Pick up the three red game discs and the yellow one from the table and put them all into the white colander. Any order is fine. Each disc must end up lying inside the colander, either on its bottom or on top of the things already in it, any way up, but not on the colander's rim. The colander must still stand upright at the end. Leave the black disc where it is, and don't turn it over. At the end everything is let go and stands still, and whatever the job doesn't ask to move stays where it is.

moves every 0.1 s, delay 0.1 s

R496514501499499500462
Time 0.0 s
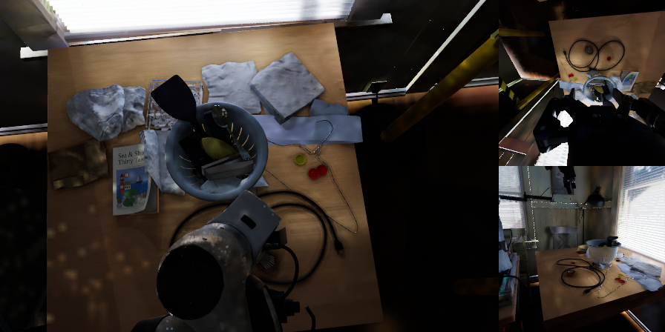C576 R495692264515596522402517493088e518626134

R492529502498497501462
R488542503497496501465
R489536503498497501475
R487537503498496502484
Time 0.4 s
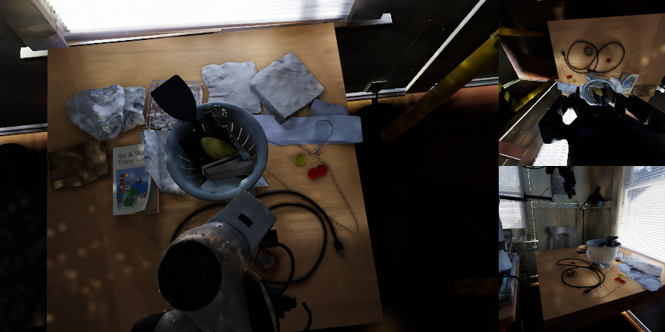C576 R493699264515597520402517490062e518625136

R486538503499496502494
R484543503498496503500
R486534502499497502500
R486535502498497503500
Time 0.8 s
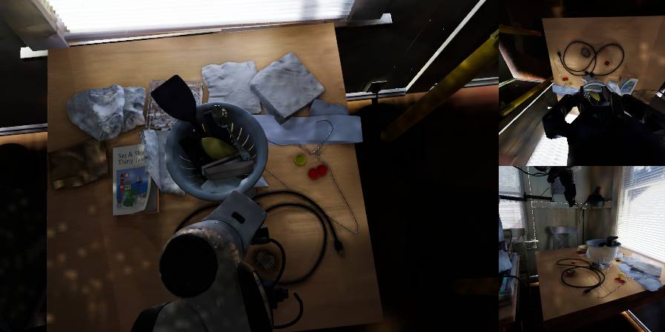C576 R490711265513597518402516486050e518624140

R484537503498496503500
R483542503498496503500
R486534503498496502500
R485536503498496502500
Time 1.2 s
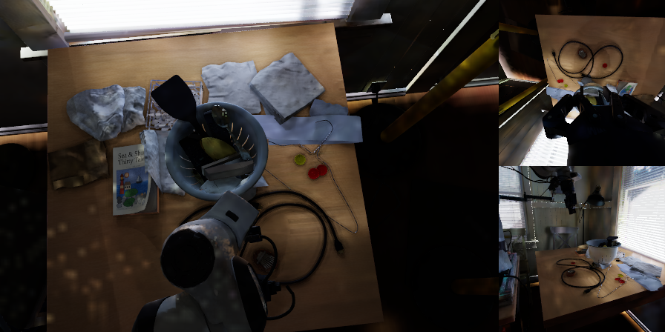C576 R487722266511598516402514483050e517623146

R484538504498496503500
R482543504498496503500
R486534503498497503500
R485536503498496502500
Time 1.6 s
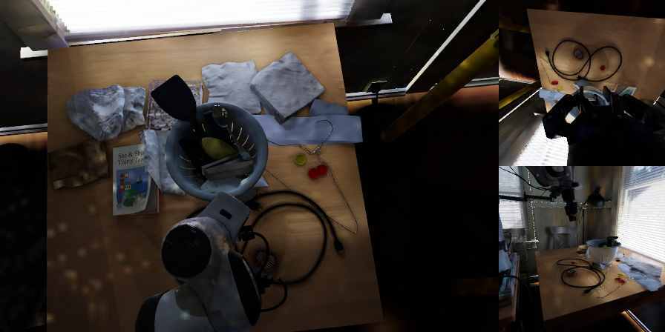C576 R483733266510599514403512479050e515621154

R484537504498496502500
R482542504498495502500
R486534503498496502500
R487536504498496502500
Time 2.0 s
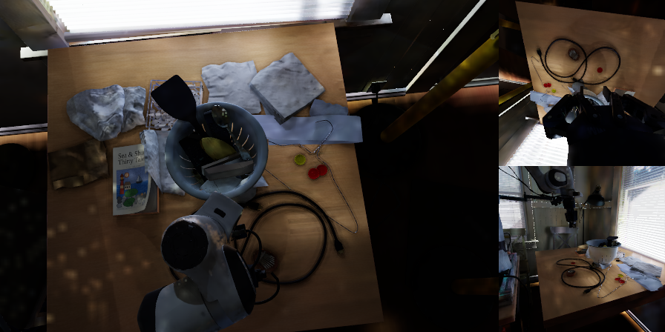C576 R479744267507599511403510476050e514621163

R487537505498496502500
R485542506498495501500
R488533505499495501500
R487535507499495501500
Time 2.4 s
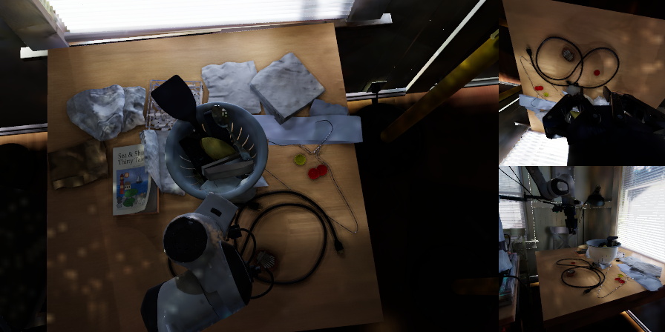C576 R476755267505600508404507473050e512622173

R486537508499495501500
R484541509499495501500
R487533509499496500500
R486536509498497501500
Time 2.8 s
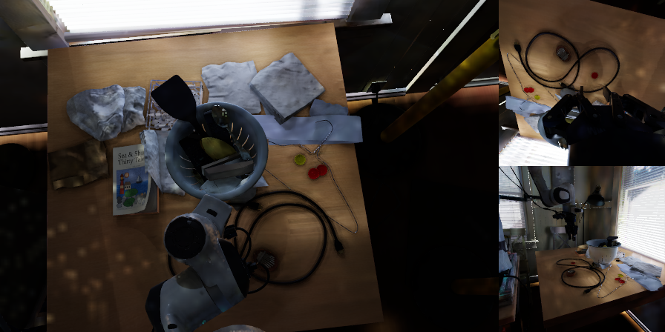C576 R473768267503600506406505468050e510625185

R486538510498497501500
R485543511499497501500
R488534510
R489537510499497501500
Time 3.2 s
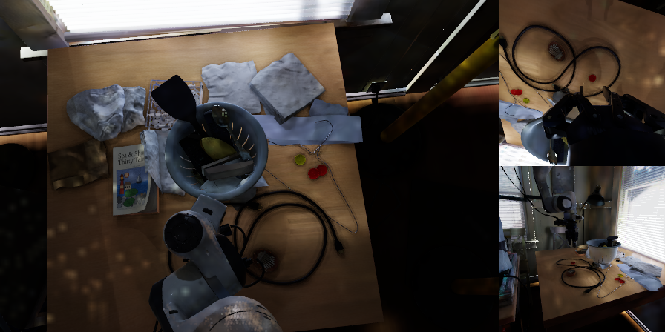C576 R470777267502600503407503465050e508628195

R490540510499497501500
R490542511499497501500
R492536510
R493533509500498501500
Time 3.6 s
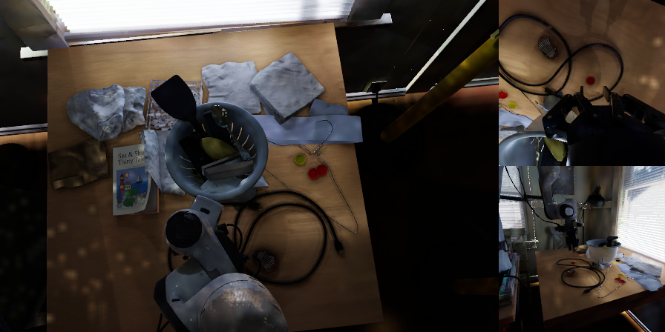C576 R467788268501600501408501461050e506634205

R495528509
R496524509
R497521509501500500500
R497517508
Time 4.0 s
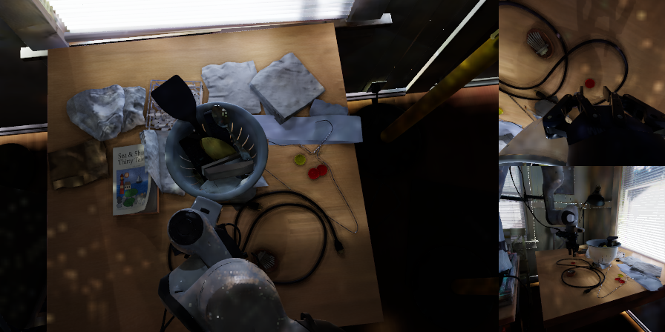C576 R466798268500600499408500460050e504640213

R498514508
R498512508501499499500
R499511507
R499510507
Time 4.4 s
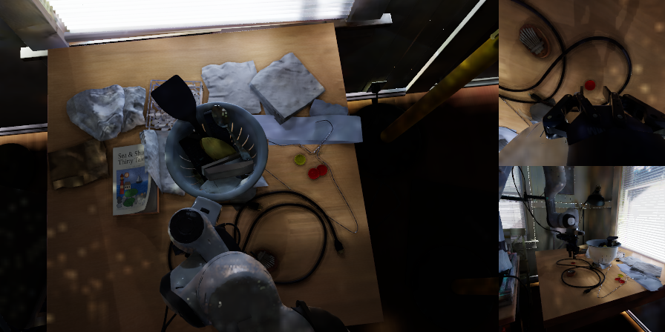C576 R465802268500600498409499459050e503643216

R499510507
R499507507
R499504507
R499502507
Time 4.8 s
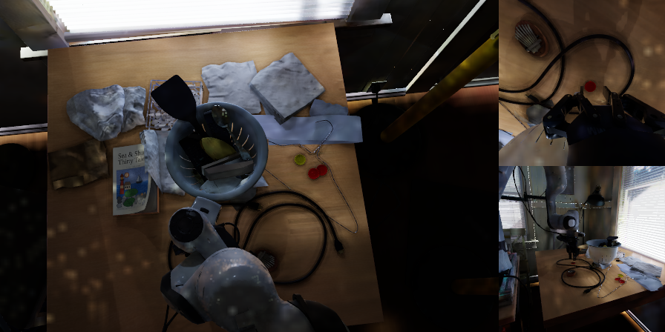C576 R465804269500600498409499459050e502644218

R500500507
R500500505
R500500503
hold
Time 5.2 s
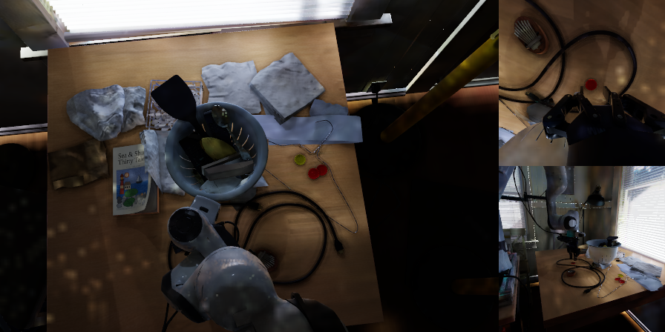C576 R465804270500600499409500459050e502645218

hold
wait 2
R500506501
R500511502
R500514502
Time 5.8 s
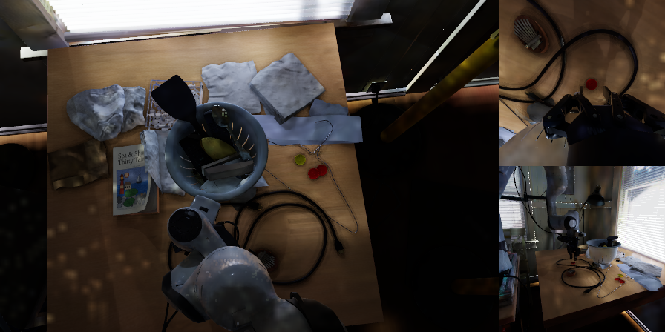C576 R465805270501600500409500459050e501646219

R499514502
R499513502
R499512502
R499509502
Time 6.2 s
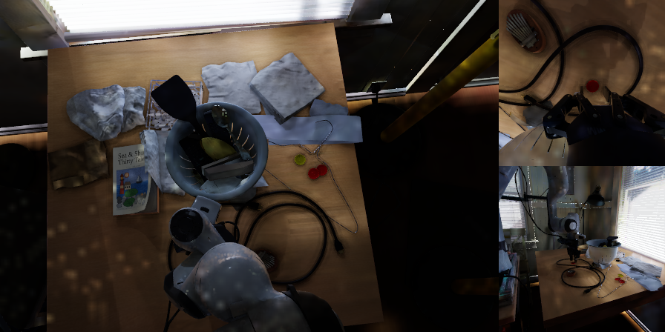C576 R465809271501600500409500459050e500648221

R499507501
R499505501
R499504501
R499503501
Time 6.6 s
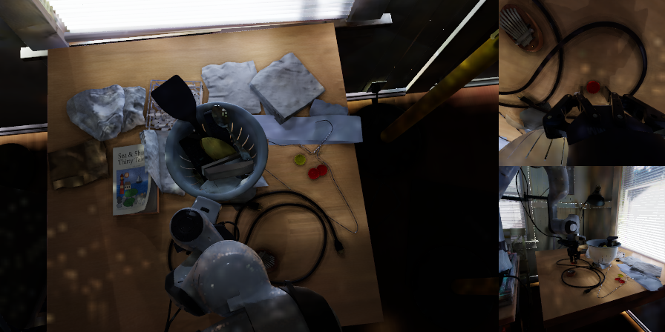C576 R465811271501600500409500459050e500650222

R500503500
R500502500
hold
hold
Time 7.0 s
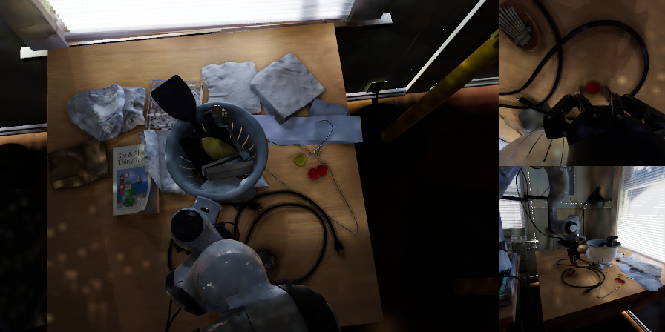C576 R465812271501600500409500459050e499651223

hold
hold
R500500500500500500460
R500500500500500500460
R500500499500500500460
